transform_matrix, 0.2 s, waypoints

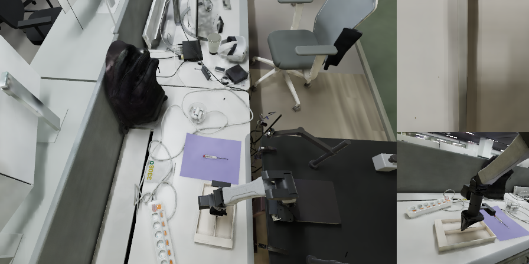R 328 91 25, -3 -1 -100, -99 10 2, 3. Camera 415 208 1155, 2 -45 -89, -100 -6 0
matrix: -0.103 -0.994 -0.025 0.328 -0.995 0.103 -0.005 0.091 0.008 0.025 -1.000 0.025; gripper: 0.003

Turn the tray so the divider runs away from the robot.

matrix: 0.017 -1.000 -0.016 0.329 -1.000 -0.017 -0.006 0.111 0.005 0.016 -1.000 0.043; gripper: 0.000
